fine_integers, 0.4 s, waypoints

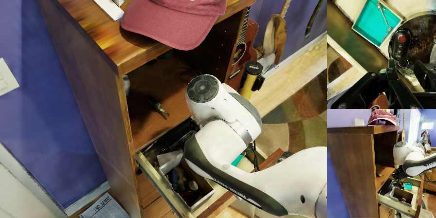R 525 -90 -45, 7 -33 -94, 60 77 -23, 31. Camera 220 293 764, 48 -30 -83, -53 -85 1
52463,-8955,-4461,9110,27948,-4414,3060

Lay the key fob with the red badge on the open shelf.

52712,-9115,-8255,10074,28176,-3989,3026
